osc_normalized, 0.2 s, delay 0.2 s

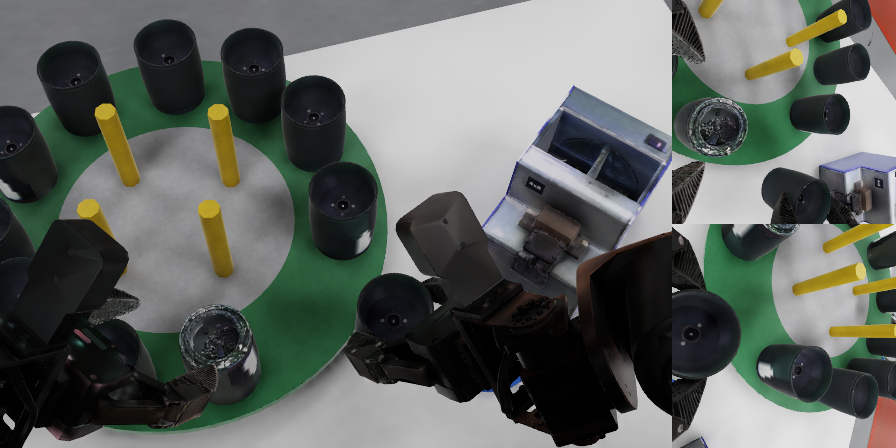R 431 -90 110, 57 30 -77, 47 -88 0, 69. L 429 98 144, 43 -50 -75, -77 -64 -1, 86. Camera 122 13 838, 49 -9 -87, -17 -98 0

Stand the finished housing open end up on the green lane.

[0.003, 0.040, -0.002, 0.000, 0.000, 0.000, 0.03, -0.018, -0.009, -0.007, -0.003, 0.013, -0.067, -0.83]
